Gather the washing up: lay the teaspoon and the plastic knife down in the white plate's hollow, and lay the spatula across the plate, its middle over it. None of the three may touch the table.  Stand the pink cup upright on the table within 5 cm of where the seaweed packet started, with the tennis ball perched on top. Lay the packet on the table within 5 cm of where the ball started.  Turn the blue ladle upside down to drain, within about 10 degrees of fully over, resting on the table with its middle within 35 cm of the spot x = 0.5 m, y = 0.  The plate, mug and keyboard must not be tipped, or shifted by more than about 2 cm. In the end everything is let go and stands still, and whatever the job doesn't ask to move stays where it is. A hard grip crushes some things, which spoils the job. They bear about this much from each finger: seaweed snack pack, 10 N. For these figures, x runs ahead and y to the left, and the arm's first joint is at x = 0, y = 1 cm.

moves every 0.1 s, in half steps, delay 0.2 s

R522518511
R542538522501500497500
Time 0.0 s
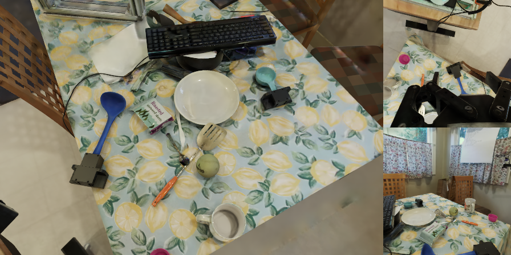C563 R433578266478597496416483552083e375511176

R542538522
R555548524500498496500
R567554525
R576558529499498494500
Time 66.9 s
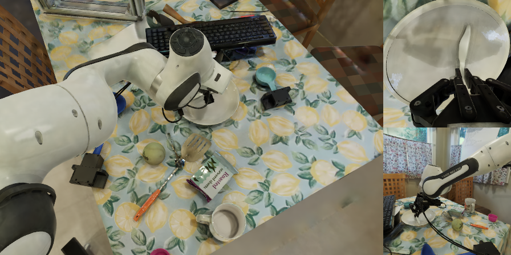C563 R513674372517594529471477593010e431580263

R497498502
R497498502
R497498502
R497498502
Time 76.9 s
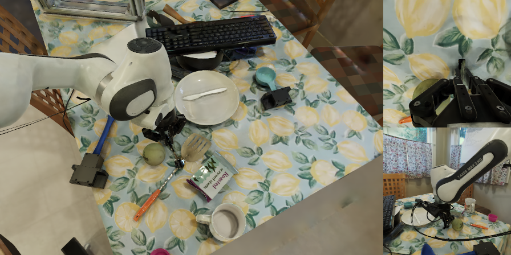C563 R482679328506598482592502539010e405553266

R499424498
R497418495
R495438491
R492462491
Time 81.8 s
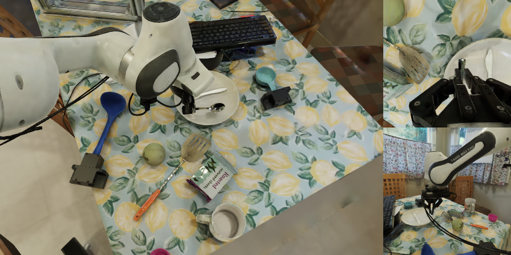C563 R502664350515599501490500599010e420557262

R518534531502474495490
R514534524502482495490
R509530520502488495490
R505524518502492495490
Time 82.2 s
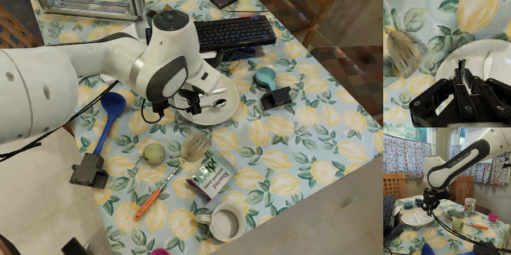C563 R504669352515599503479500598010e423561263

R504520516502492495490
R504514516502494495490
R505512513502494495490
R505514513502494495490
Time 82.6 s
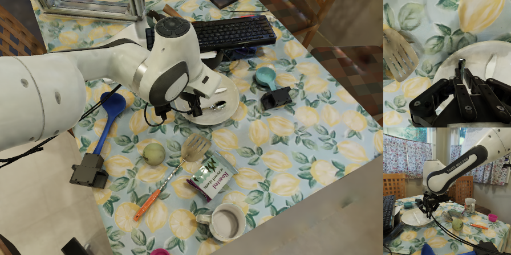C563 R504673352515599503478500598010e424564264

R504516511502494495490
R502512512503494496490
R501510511503494496490
R500508509501494497490
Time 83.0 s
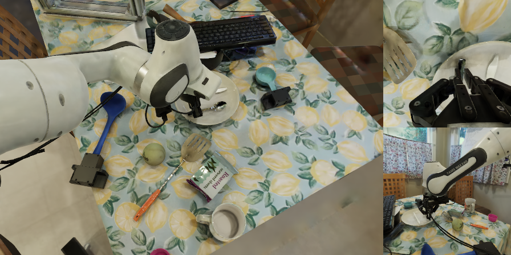C563 R504674353515599503478500598010e424566264

R500508509501494497490
R499508507500494496490
R498508508500494496490
R499506507
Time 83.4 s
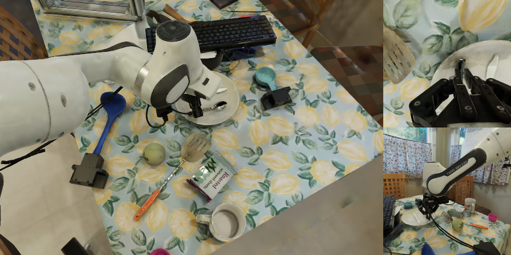C563 R505675353516599504478500597010e424566264

R497506504
R497504502
R497504499
R497504499
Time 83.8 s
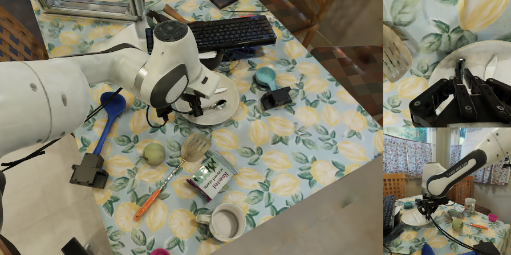C563 R505675354517598504475500597010e424566264

hold
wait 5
R497502499501502502514
R497502499501502502509
R497502499501502502509
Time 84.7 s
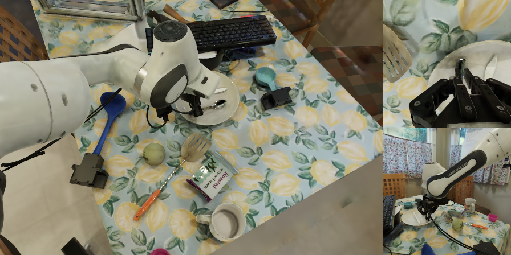C563 R505675354517598504475500597010e424567264

R502496499
R503494496
R503494496
R503494496
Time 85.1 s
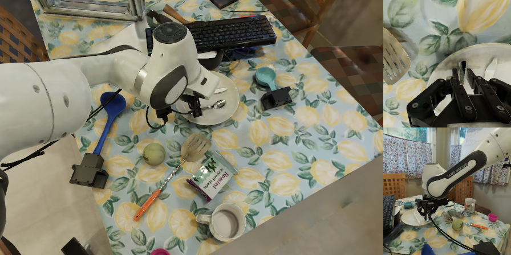C563 R504676354517598505475500597019e425567264

R503494496
R503494496
R503494496
R501464497
R497434499
R493394492498498501500
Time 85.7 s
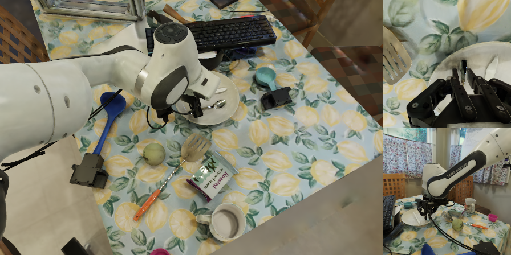C563 R505675354517598505476499597019e425565263

R487362482498494501500
R474378450496486500500
R463406422496476500500
R452436398493468499500
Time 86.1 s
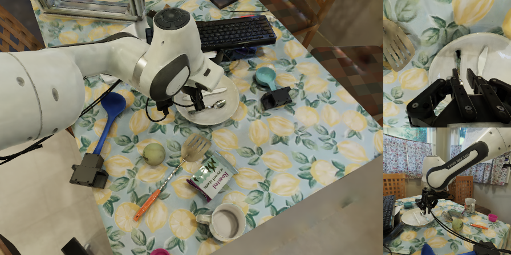C563 R506662355517598507475497597019e424559261

R458462416495474498500
R452474415496472497500
R448476412496470497500
R446476404498464497500
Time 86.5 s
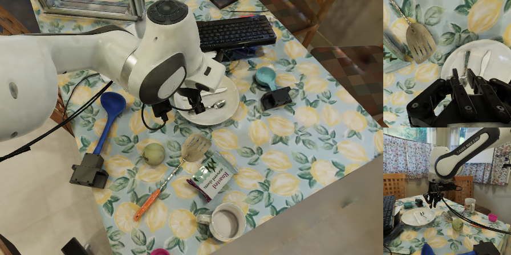C563 R502655342515599507464499593019e420544254

R455476424499472498500
R453476421499470498512
R453478416501468497512
R452482406501464497508
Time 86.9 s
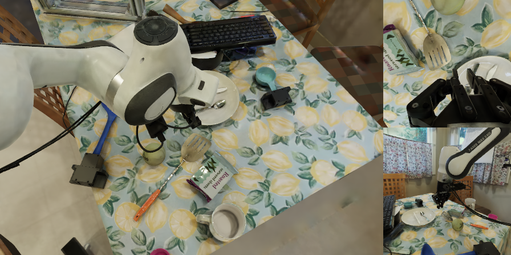C563 R497655332514599508453500588026e418535248

R461484426501472497500
R461492423501472497500
R460500421501470497500
R458510413501466497500
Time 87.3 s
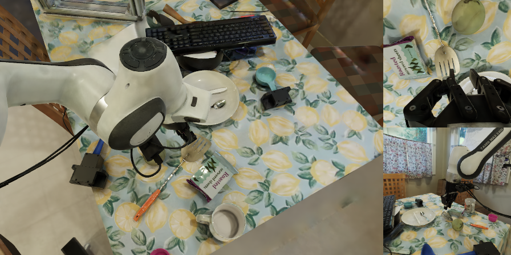C563 R493655322513599509444500583030e416529242

R466506432502472499500
R467512434502474499500
R468516440503474498500
R469520441503474498500
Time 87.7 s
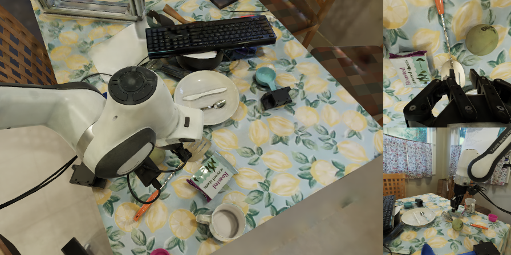C563 R488659312512599510434500575030e416525237

R472520447503476498500
R479508463503482498500
R483504470503486498500
R486500476503488498500
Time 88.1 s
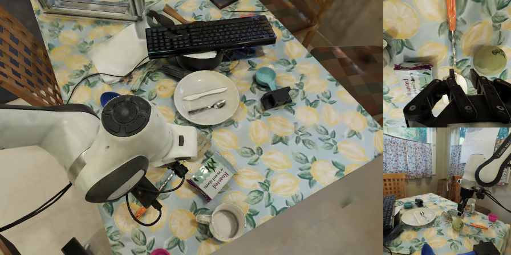C563 R485664304511599511427500568030e417524235

R487500477503488498500
R489500481503488498500
R490500483503490498500
R491498484503490498500
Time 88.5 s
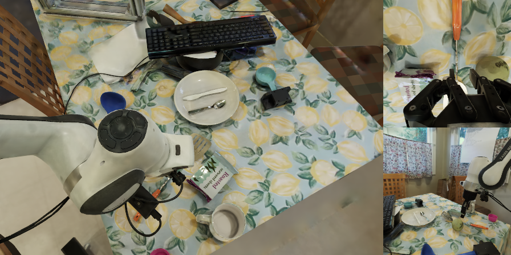C563 R483667300511599512424500565030e418524234

R494498485503490498500
R494498485503490498500
R496494489503492498500
R496492493503494498500
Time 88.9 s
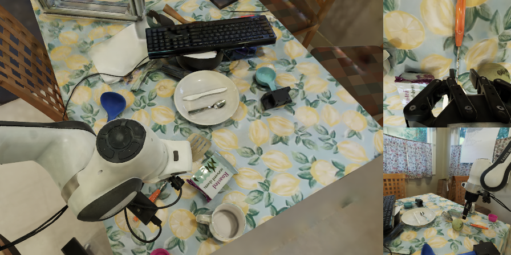C563 R482669298510599513422500563030e418524233

R498488497
R499486498
R500486500
R500486500
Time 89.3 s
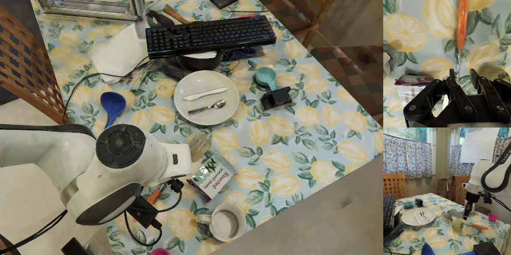C563 R482669297510599513422500562030e419524233

R499488498
R499490498
R499494498
hold
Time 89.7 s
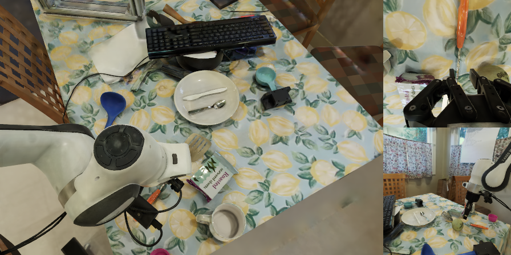C563 R482668297510598514421500561030e418523232

hold
hold
hold
hold
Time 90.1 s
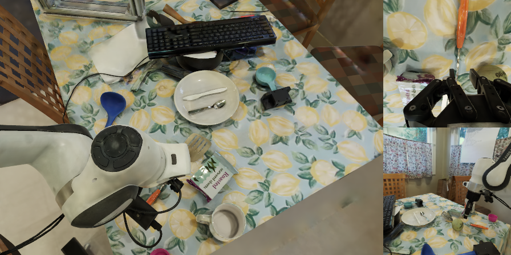C563 R482667297511598514421500561030e418523232

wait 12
R500510500
R500514500
R500520500
R500522500
R500522500498502501500
R502522499
R503520501
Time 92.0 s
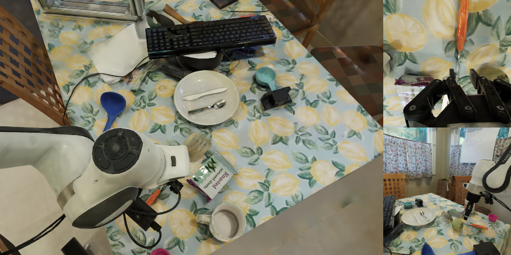C563 R481670296510599514421500561030e419524233

R504520503
R502520503
R502522503
R502522503
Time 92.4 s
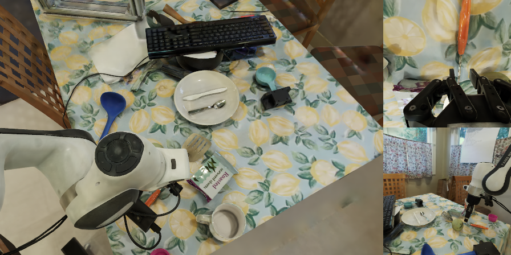C563 R481673296510599513421500562030e420525234

R504518503
R505516504
R505514504
R505514504
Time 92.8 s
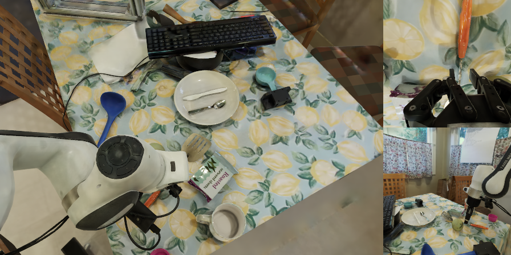C563 R481676296510599513422500562030e421527235

R505516504
R505516504
R505516504
R506516506
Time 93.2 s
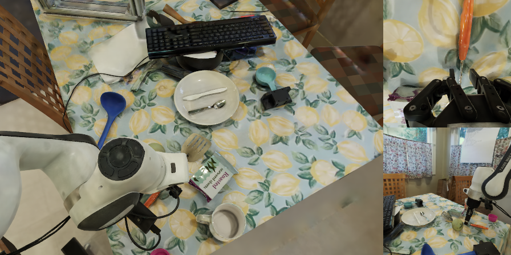C563 R480678295510599513422500562030e422528236

R506516506
R506516506
R500500500
hold
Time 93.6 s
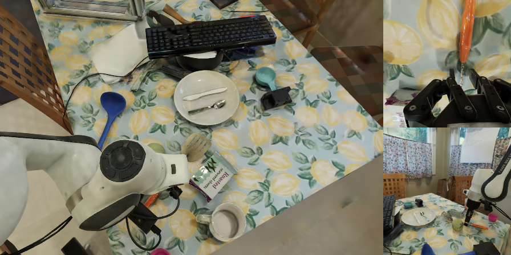C563 R481679296510599513422500562030e423528237

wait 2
R500500500500500500470
R500500500500500500470
R499500498500500500473
R496500497498500501483
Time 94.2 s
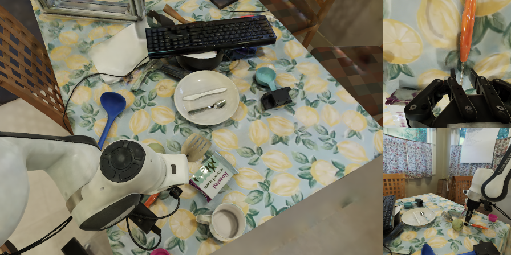C563 R481679296511598514422500562013e423528237

R495500498498500501492
R495500498
R495500498
R495500498
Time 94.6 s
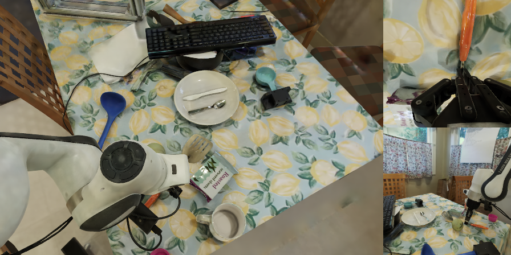C563 R481679296511598514422500562004e423528237

R495500498
R495500498
R495500498
R495500498
R496488497
R496476497
R498454497
R501432497
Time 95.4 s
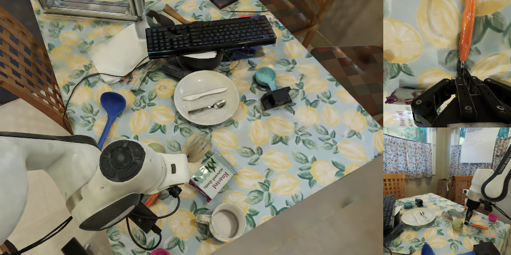C563 R480679296510599513421500562004e422527236

R503416498
R503406496
R502426495
R500450491
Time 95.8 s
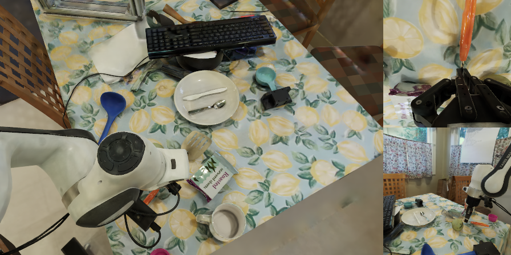C563 R480670297509599513421499562004e419524234

R500472488
R503484489
R504488491
R506486494
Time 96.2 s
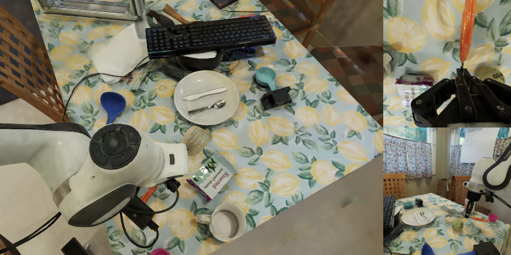C563 R480667296509599513421499562004e417522231

R504486495
R503488498
R499492498
R499496498
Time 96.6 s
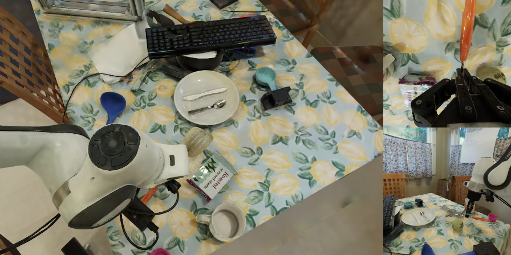C563 R481666296510599513422500562004e416521230

hold
hold
hold
hold
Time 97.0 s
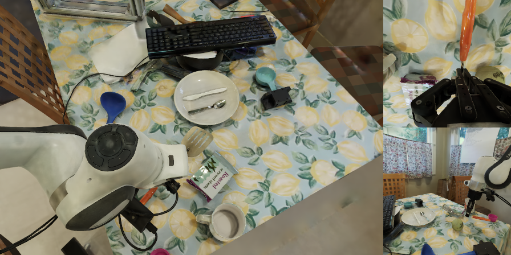C563 R480665295510599513422500563004e416521230

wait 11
R510478526501506502497
R518456549503512501497
R528450574502518503497
R534454589503522505497
R536464592501522506497
R539480595501524506497
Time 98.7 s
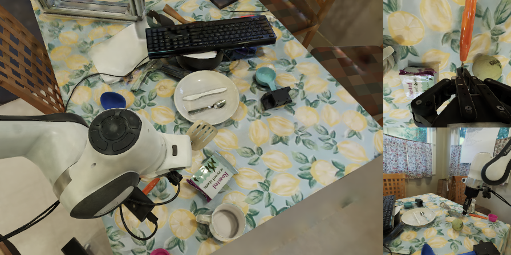C563 R483659303510599513427498568004e415521231

R543494597501526506497
R544502599501526506497
R544508604501526506497
R544512606501526506497
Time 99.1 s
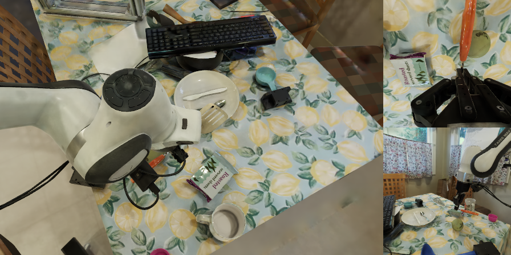C563 R488654317509599513436495577004e417525236

R545512608502526508497
R544516611502528508497
R544518611503530510497
R542520612505530509497
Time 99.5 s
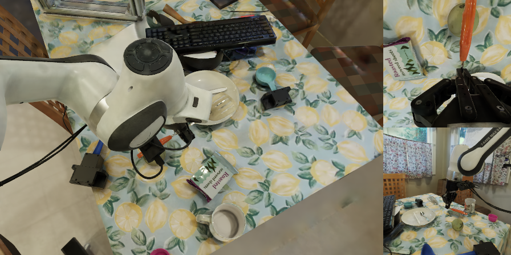C563 R493653328508599513445494584004e419531243

R543526613505528509497
R543530613505526509497
R543532613507524508497
R543538613507526508497
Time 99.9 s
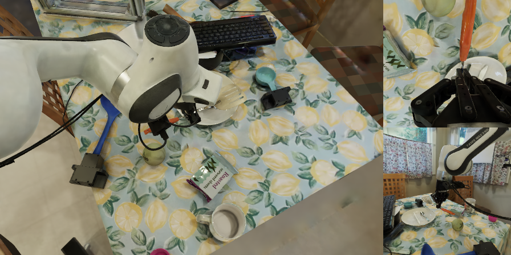C563 R499655343507599513459491591004e423543251

R542544612507528508497
R537544603507526508497
R532552585506518506497
R526558566506512506497
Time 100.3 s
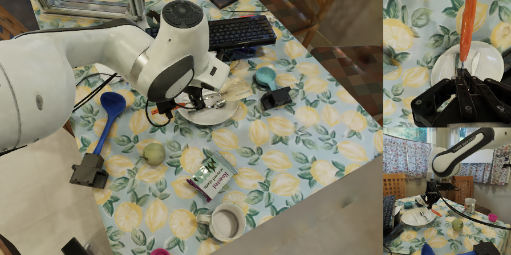C563 R503659356506599513470489595004e427556258

R521556550505508504497
R516542537506506503497
R513536527506504503497
R509530520506504506497
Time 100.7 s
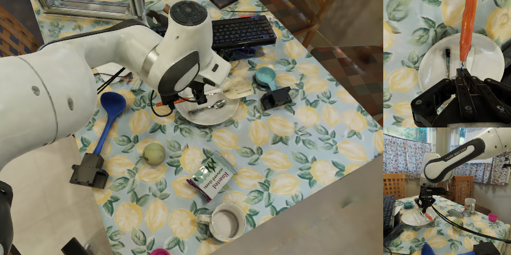C563 R505665361507599513473489596004e429566261

R509526516506504506497
R508526514506504506497
R507522512506502506497
R504522511506502506497
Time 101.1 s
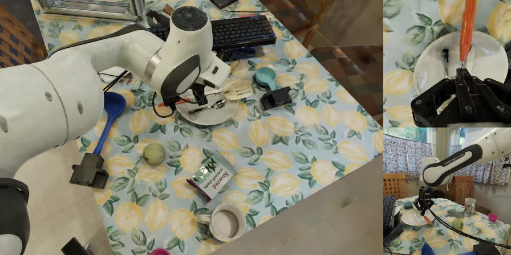C563 R506669362507599513473489596004e430570262

R504522511506502506497
R504524511506502506497
R504522511507502505497
R504516511507504505497
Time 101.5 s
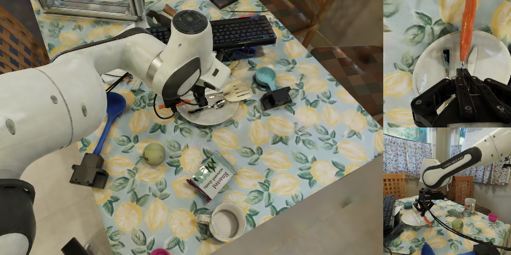C563 R506671362507599513473490596003e430572262

R505512513507504505497
R505508513507504505497
R505510513507502505497
R505510513507502505497
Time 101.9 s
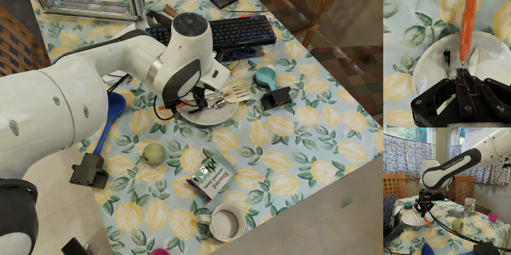C563 R506672362507599513474490596003e430573262

R506510510506502503497
R504508507
R501506506
R500504504
